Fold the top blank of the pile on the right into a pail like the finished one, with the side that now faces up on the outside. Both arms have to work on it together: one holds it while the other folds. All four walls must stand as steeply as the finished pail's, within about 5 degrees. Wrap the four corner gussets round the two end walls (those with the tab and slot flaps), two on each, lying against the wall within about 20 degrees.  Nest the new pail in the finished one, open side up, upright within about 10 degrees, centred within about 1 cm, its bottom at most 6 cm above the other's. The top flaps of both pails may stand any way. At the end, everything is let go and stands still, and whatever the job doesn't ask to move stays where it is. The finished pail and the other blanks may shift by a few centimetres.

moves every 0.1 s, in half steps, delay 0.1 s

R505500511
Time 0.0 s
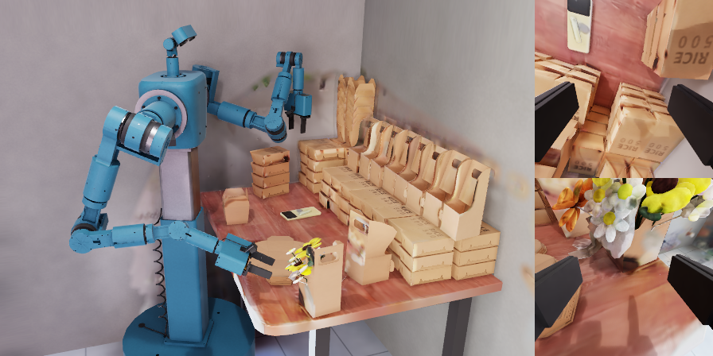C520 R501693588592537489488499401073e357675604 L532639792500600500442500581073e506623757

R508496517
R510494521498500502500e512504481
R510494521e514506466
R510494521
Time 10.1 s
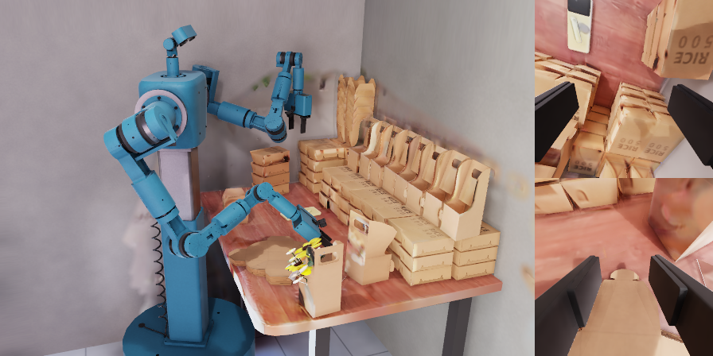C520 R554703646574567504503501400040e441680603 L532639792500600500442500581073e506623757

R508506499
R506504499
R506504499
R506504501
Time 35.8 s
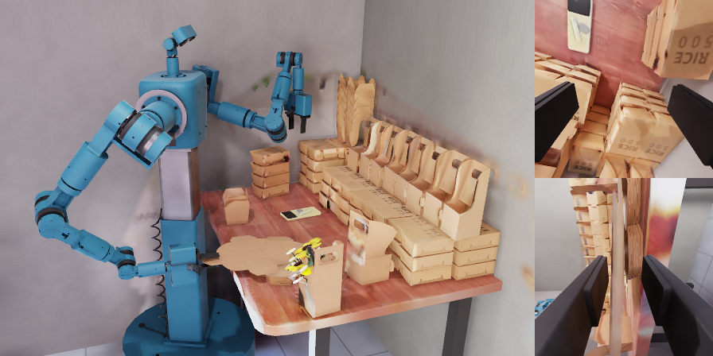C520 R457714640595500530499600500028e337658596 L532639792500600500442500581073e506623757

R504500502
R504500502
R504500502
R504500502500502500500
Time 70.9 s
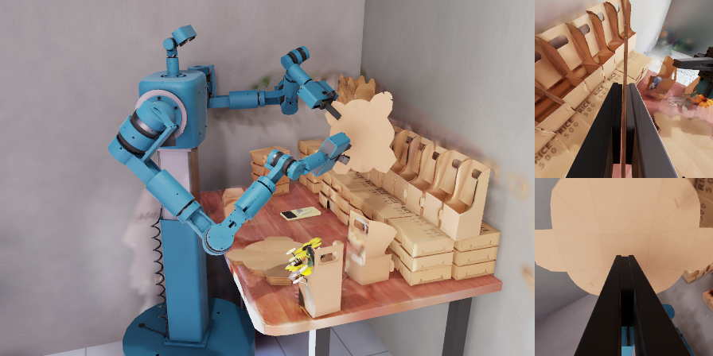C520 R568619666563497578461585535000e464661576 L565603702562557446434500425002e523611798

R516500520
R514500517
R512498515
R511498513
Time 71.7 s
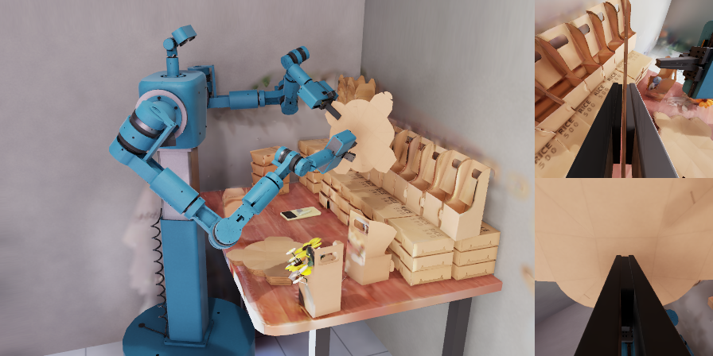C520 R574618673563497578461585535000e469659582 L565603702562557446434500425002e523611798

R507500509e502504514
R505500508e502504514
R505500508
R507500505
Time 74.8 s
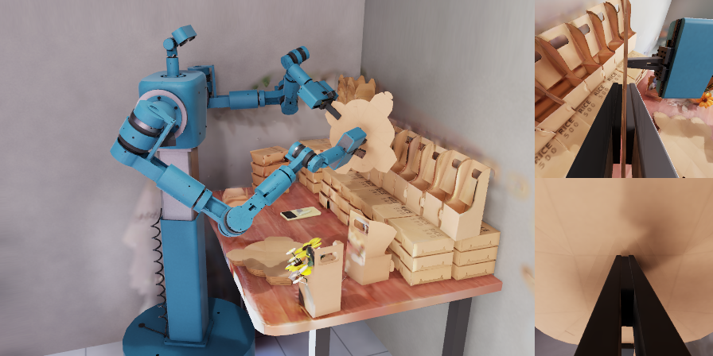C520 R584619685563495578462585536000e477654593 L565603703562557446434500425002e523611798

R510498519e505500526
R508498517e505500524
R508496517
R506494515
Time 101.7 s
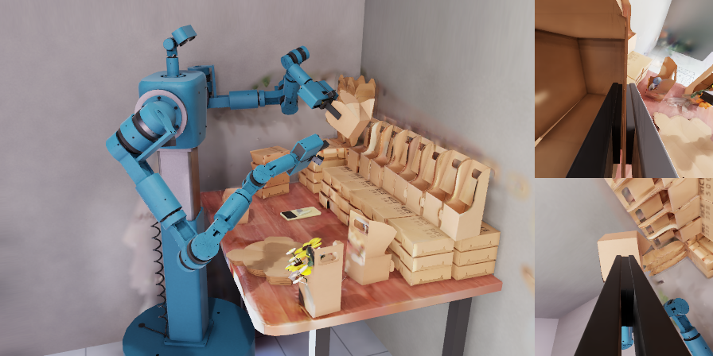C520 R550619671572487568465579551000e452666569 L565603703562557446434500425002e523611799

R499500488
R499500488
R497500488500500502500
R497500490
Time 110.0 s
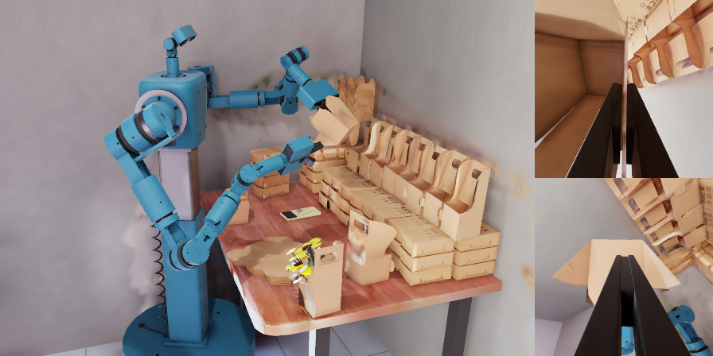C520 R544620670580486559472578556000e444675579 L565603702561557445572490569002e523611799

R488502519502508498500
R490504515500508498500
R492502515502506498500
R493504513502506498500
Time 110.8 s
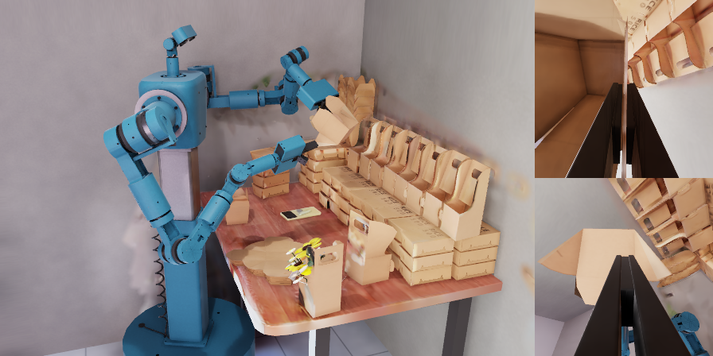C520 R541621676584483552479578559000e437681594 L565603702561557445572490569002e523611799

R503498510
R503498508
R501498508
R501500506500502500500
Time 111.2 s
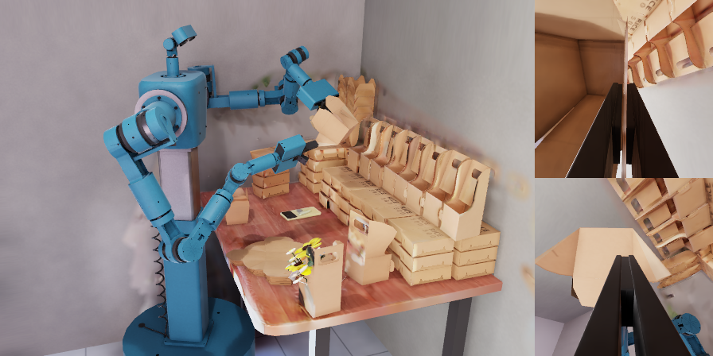C520 R541621677584483551479578559000e437682597 L565603702561557445572490569002e523611799

R503500506
R503500506
R500498504
R500498504
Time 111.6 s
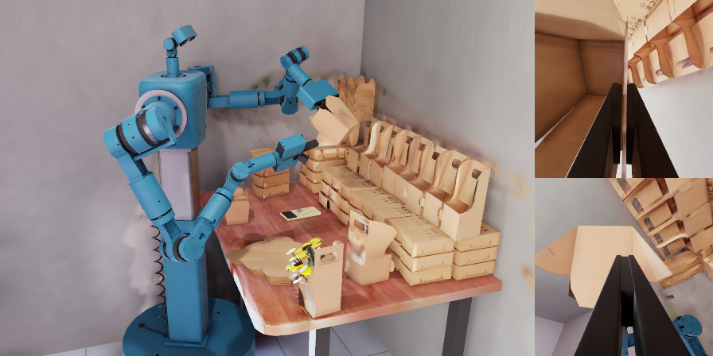C520 R542620679585483551480578559000e437682599 L565603702561557445572490569002e523611799

R503500506500502498500
R503500506
R501500506
hold
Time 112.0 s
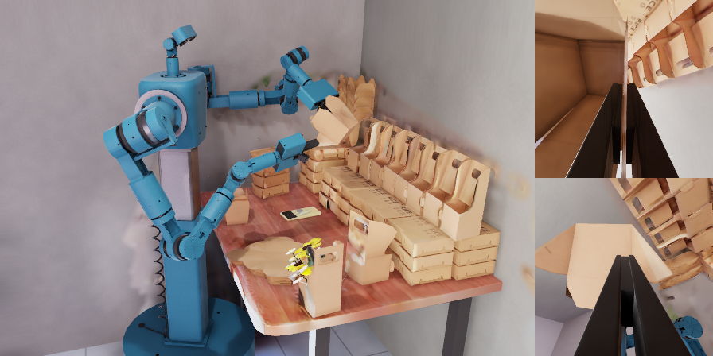C520 R542620680585483550481578559000e437682601 L565603702561557445572490569002e523611799

R500498504
R502498504
R502500504
R500500504
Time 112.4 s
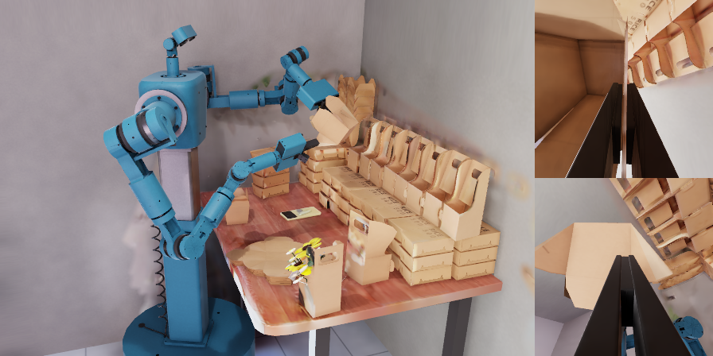C520 R542620681585483550481578559000e437682602 L565603702561557445572490569002e523611799

hold
hold
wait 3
R503504512500504500500
R505508524502504502500
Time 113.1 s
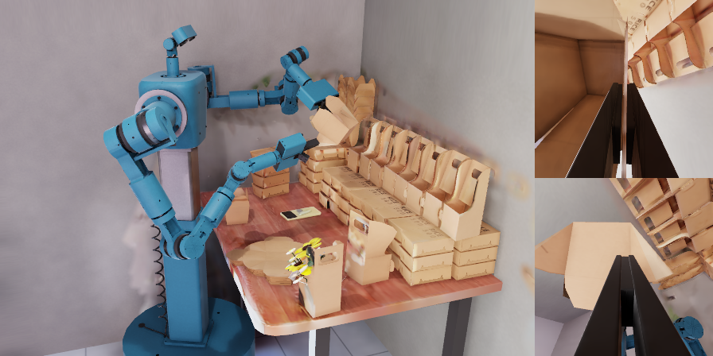C520 R543620681585483549482578559000e437682603 L565603702561557445572490569002e523611799

R503508526502502502500
R503508524502504502500
R505508526
R504506520e502498514
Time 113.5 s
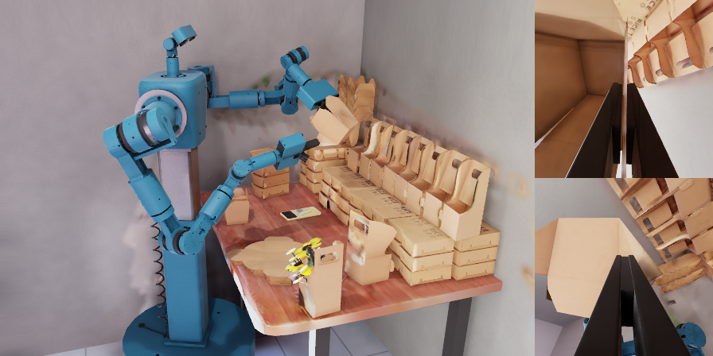C520 R544622687587483547483578560000e435683612 L565603702561557445572490569002e523611799

R504506518
R506506521
R504504514
R505502511
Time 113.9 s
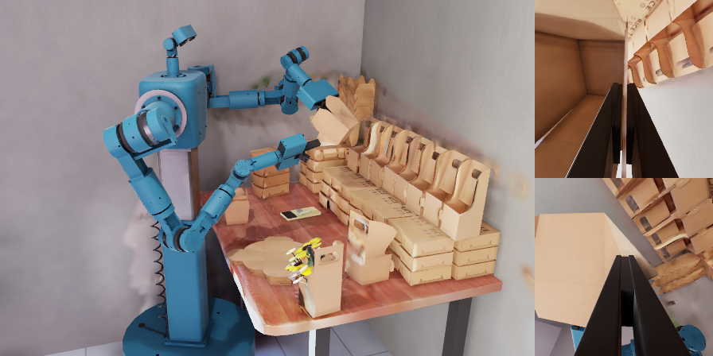C520 R545623691587483547482578561000e435682615 L565603702561557445572490569002e523611799

R508500515e520494496
R506500513e523492489
R506496513
R509498511
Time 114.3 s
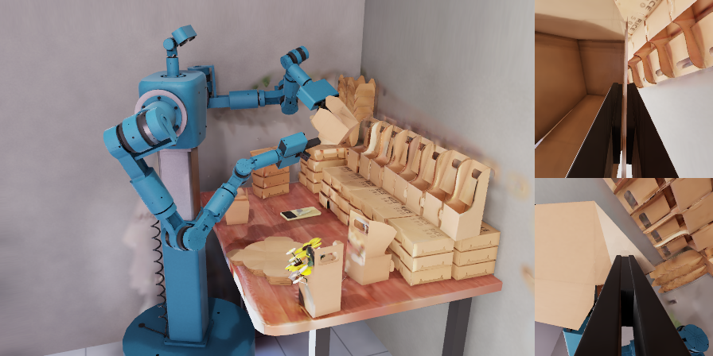C520 R546623694587483547482577561000e437681616 L565603702561557445572490569002e523611799

R507496511
R505496510
R509492511e529490491
R514488515e539484490
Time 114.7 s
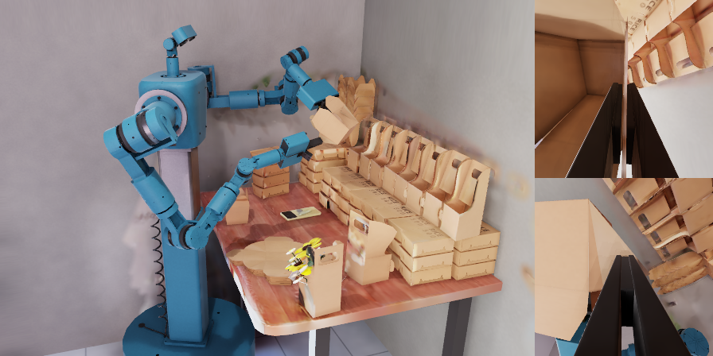C520 R547623696587483547482577561000e440680617 L565603702561557445572490569002e523611799

R516482514
R515482510
R509488505
R502496502e511496493
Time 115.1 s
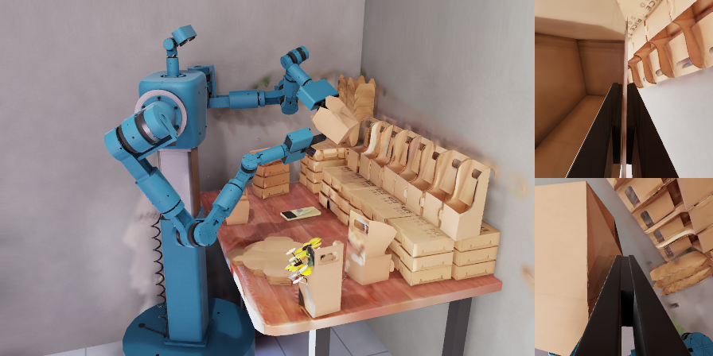C520 R551620698587483547482577561000e446678616 L565603702561557445572490569002e523611799

Re507498493
hold
hold
hold
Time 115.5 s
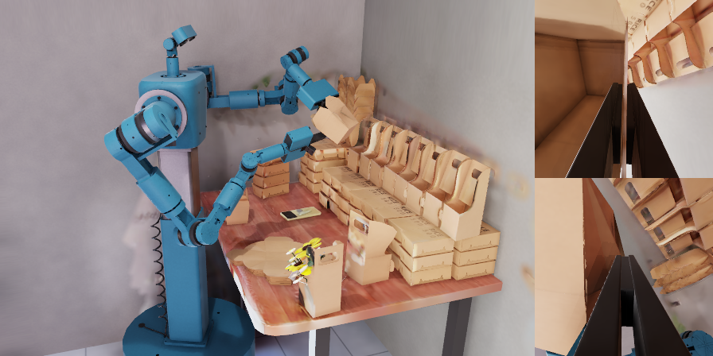C520 R550619699587483547482577561000e448677616 L565603702561557445572490569002e523611799

R502498500
R502496500
R502496500
R502494502
R504494502e524488481
R504494500e528488477
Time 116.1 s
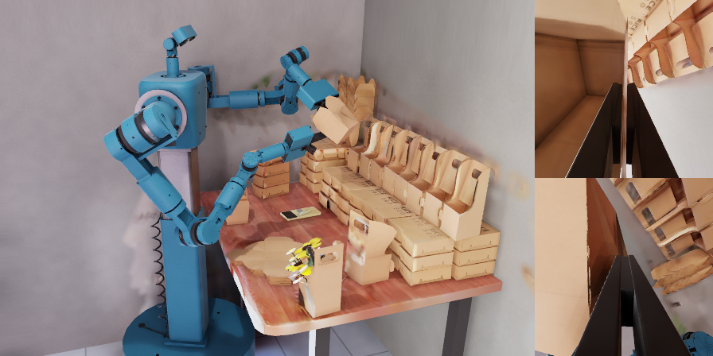C520 R551618699587483547482577561000e449677616 L565603702561557445572490569002e523611799

R500500500
R496508502
R491512495
R485514488e491506477
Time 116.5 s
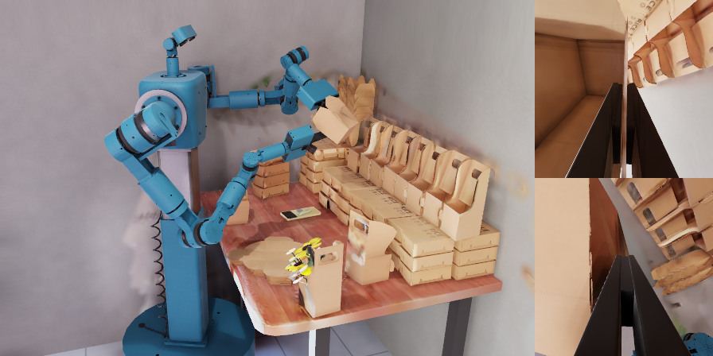C520 R551619699587483547482577561000e451676613 L565603702561557445572490569002e523611799

R485516488e493504475
R488512485
R490508483
R490506485
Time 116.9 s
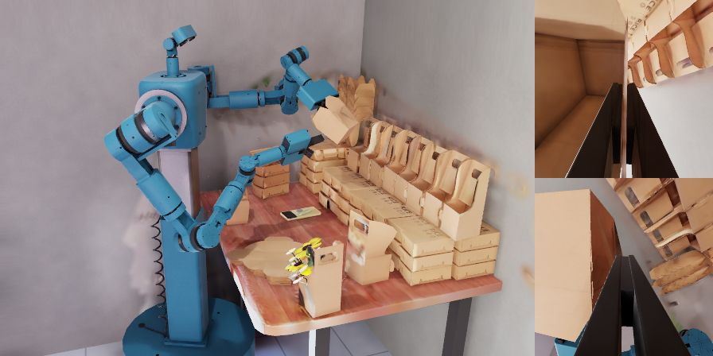C520 R548621696587483547482577561000e449677609 L565603702561557445572490569002e523611799

R491504487
R491504487
R493504487
R495504490
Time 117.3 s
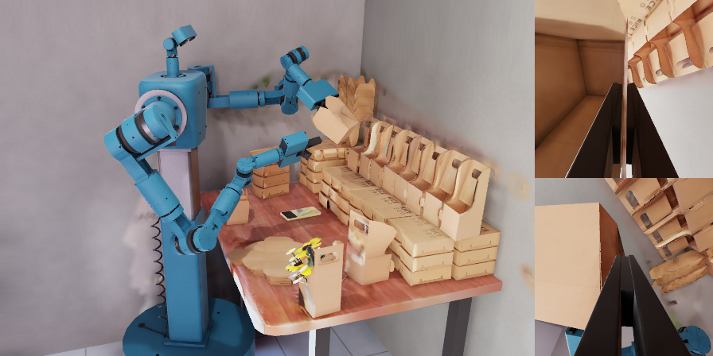C520 R546622693587483547482577561000e447678606 L565603702561557445572490569002e523611799

R495504492
R495502492
R495502492
R495502492
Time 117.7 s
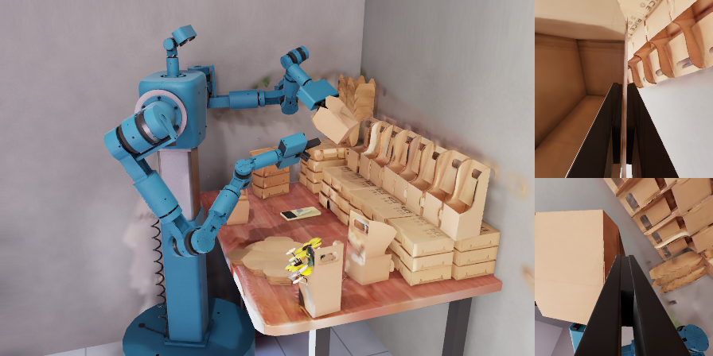C520 R545623691587483547482577561000e445679604 L565603702561557445572490569002e523611799

R495502494
R497502494
R497502494
R497502494
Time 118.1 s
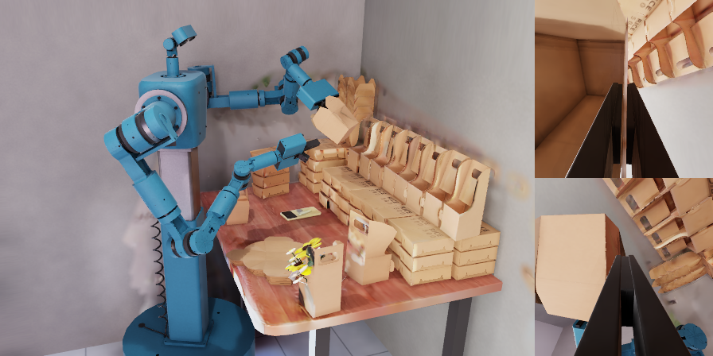C520 R544623690587483547482577561000e444679603 L565603702561557445572490569002e523611799

R498502496
R498502496
R498500496
R498500496
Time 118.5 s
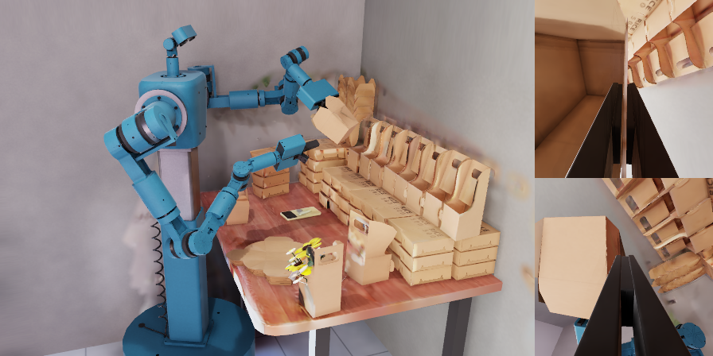C520 R543624689587483547482577561000e443679602 L565603702561557445572490569002e523611799

R498502496
R498502496
R498502496
R498500496
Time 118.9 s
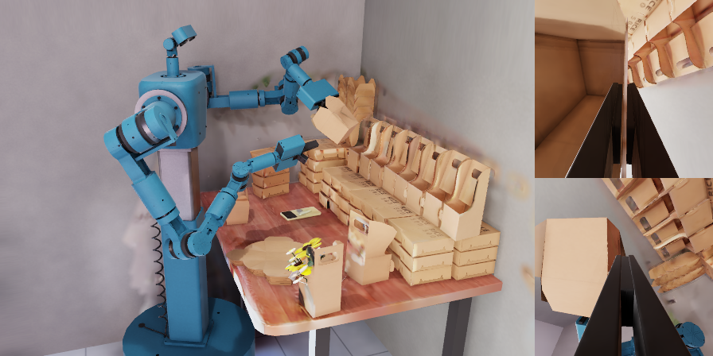C520 R543624689587483547482577561000e443679601 L565603702561557445572490569002e523611799

R498500496
R498502496
hold
hold
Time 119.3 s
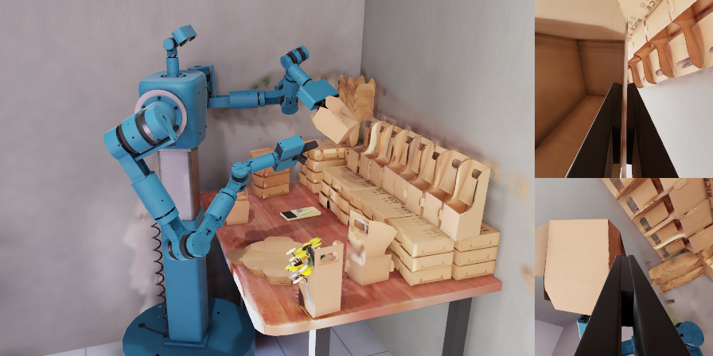C520 R542624688587483547482577561000e442680601 L565603702561557445572490569002e523611799

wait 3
R507500509
R512498519
R515498523
R515498525
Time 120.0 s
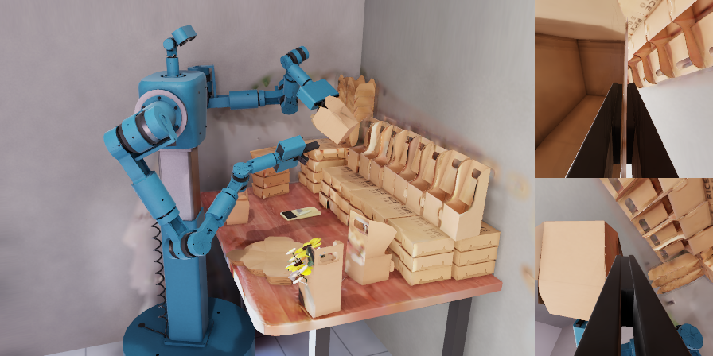C520 R544625689587484547482578561000e443679602 L565603702561557445572490569002e523611799

R510498519
R510498519
R513498523
R515498523
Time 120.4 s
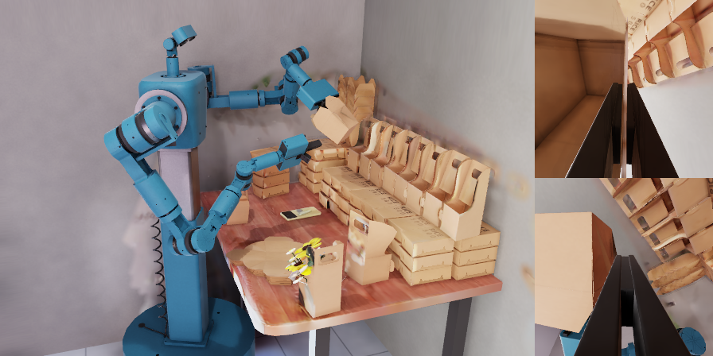C520 R547625694587484547482578561000e445679607 L565603702561557445572490569002e523611799

R515498523
R510498517
R510496517
R514494521
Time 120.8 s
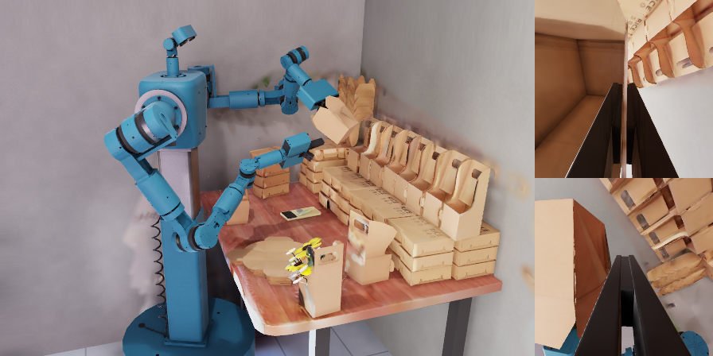C520 R549624698587484547482578561000e448677610 L565603702561557445572490569002e523611799

R512494519e527486505
R512492519e528484503
R515492523
R512494519
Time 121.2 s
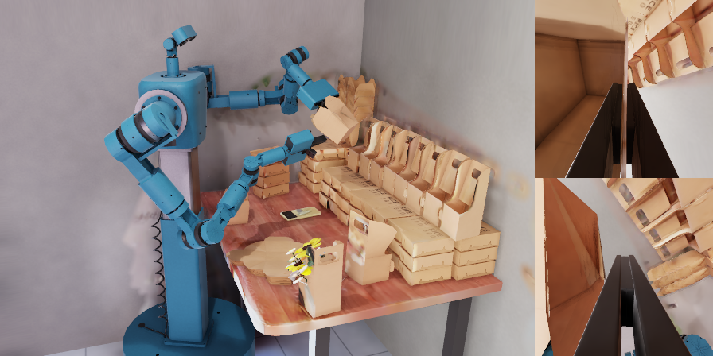C520 R552623703587483547482577561000e452675613 L565603702561557445572490569002e523611799

R507490505
R503488494e524486483
R505490491e526486479
R505488493
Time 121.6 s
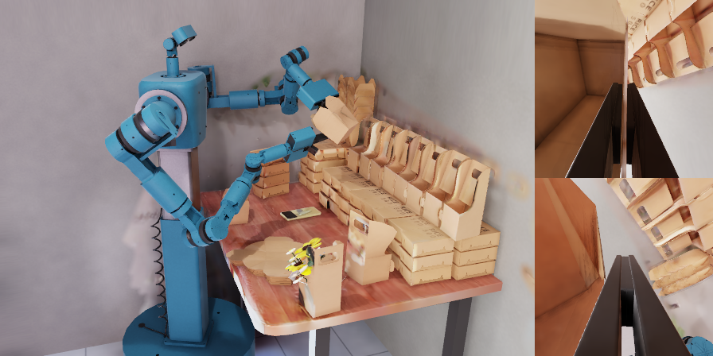C520 R554621704587483547482577561000e456673613 L565603702561557445572490569002e523611799

R503488494
R503488494
R502490496
R502494496e517488486
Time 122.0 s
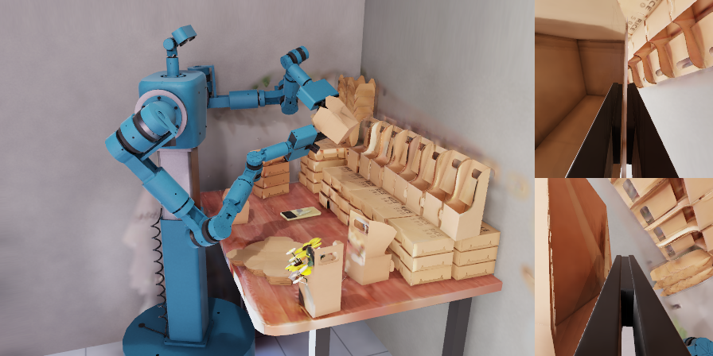C520 R554618703587483547482577561000e458671611 L565603702561557445572490569002e523611799

R500502500e515490486
R498506504
R490510497
R483512488
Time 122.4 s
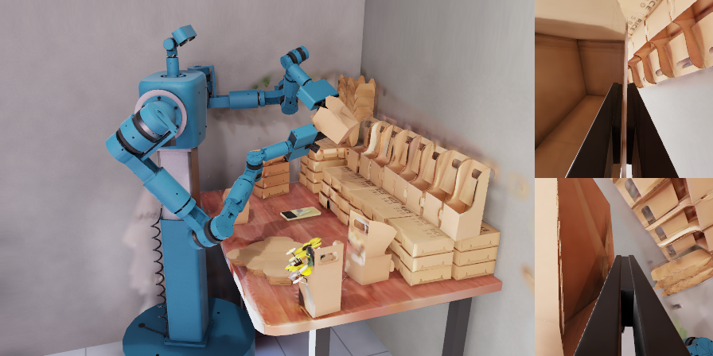C520 R554618702587483547482577561000e460670609 L565603702561557445572490569002e523611799

R484516484
R489512487
R488508485
R486506481
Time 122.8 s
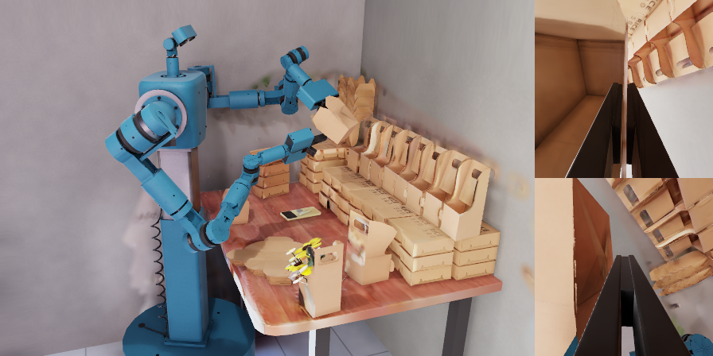C520 R551621699587483547482577561000e456672606 L565603702561557445572490569002e523611799

R488508481
R488508481
R488506483
R490504485
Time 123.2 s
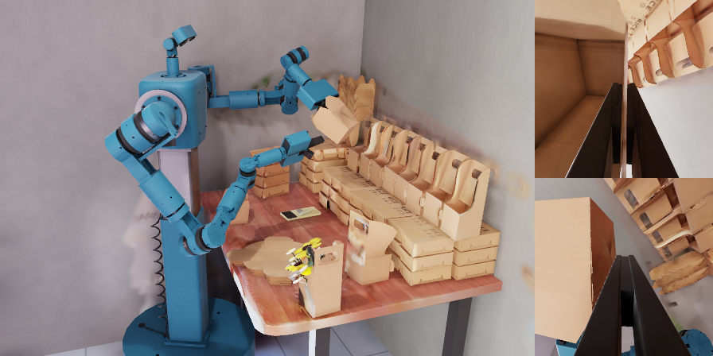C520 R548622695587483547482577561000e454674603 L565603702561557445572490569002e523611799

R493504489
R493504491
R493504489
R493504491
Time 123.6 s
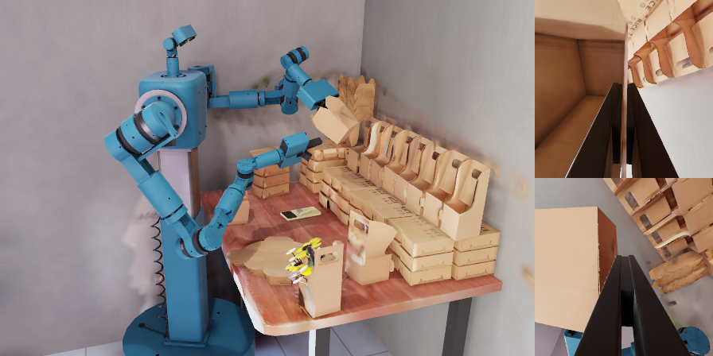C520 R547623693587483547482577561000e452675600 L565603702561557445572490569002e523611799

R495504490
R495502490
R495502492
R495502494
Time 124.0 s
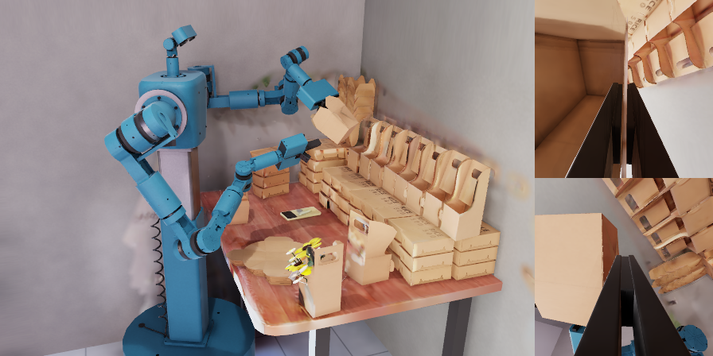C520 R545624691587483547482577561000e450675598 L565603702561557445572490569002e523611799

R495502494
R497502494
R498502496
R498502496
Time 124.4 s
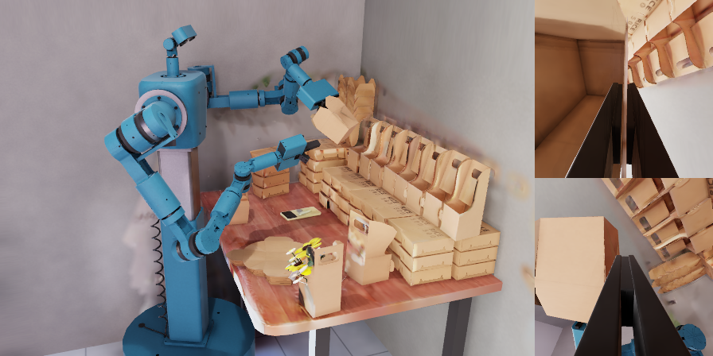C520 R544624690587483547482577561000e449676597 L565603702561557445572490569002e523611799

R498502496
R498502496
R498502496
R498500496
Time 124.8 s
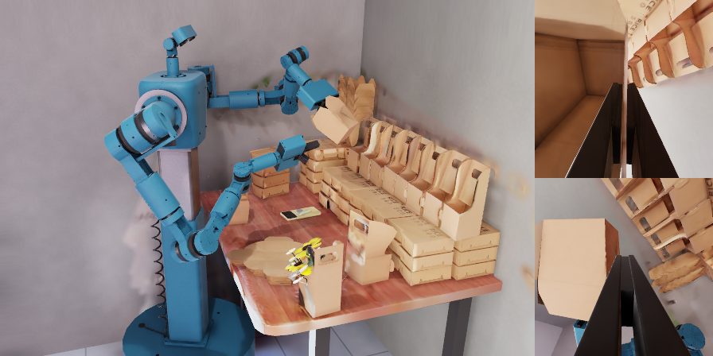C520 R544624689587483547482577561000e449676596 L565603702561557445572490569002e523611799

R498500496
R498502496
R497502494
R498502496
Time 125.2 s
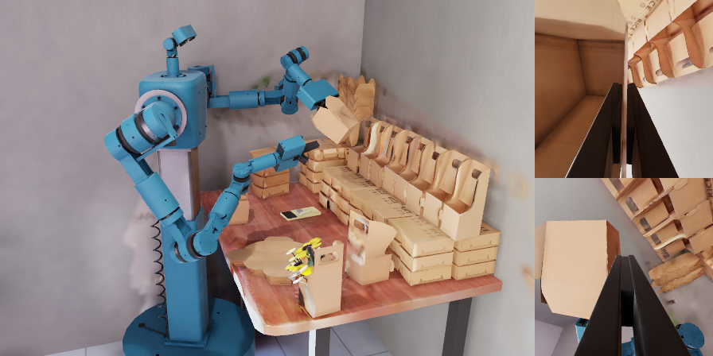C520 R543624688587483547482577561000e448676596 L565603702561557445572490569002e523611799

R498502496
R498500496
hold
hold
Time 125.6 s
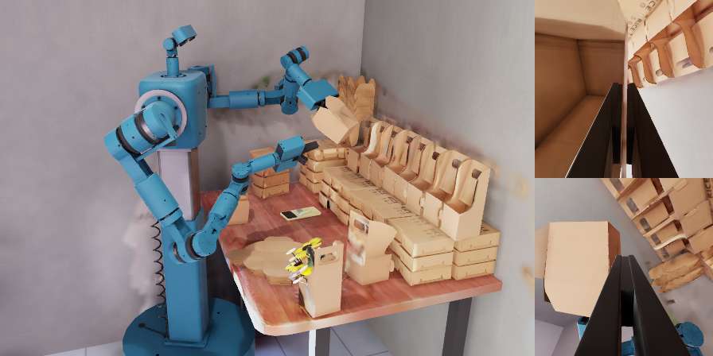C520 R543625688587483547482577561000e448676595 L565603702561557445572490569002e523611799

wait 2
R503490494498498502500
R507482487496496504500
R507476487496494504500
R507476487496494504500
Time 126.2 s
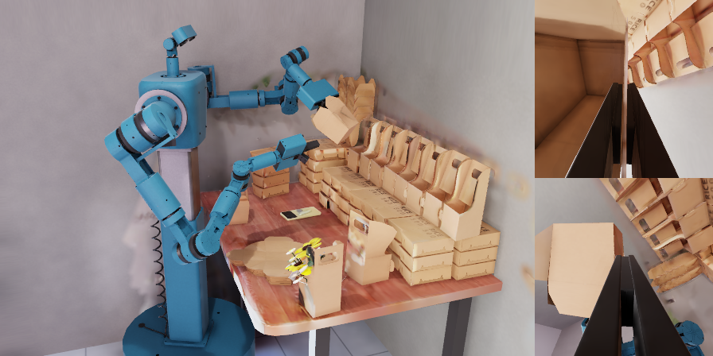C520 R544623686586486549479577560000e451674591 L565603702561557445572490569002e523611799

R506474485494494505500
R506476485494494505500
R508476485496494504500e530474479
R507484489e515486490
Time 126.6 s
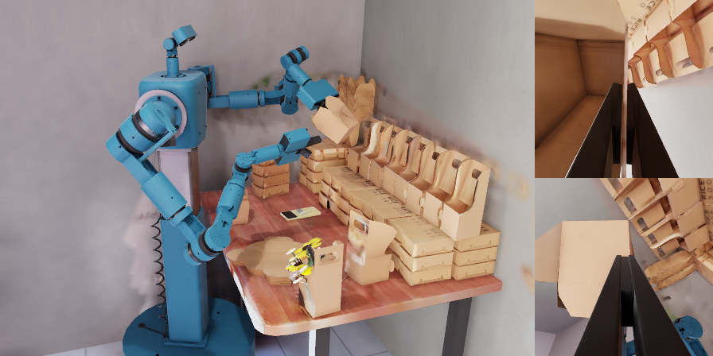C520 R545618683584492554472578555000e460667584 L565603702561557445572490569002e523611799

R505482489498498504500
R505480489495496507500
R507474487494494505500
R508474485496494504500
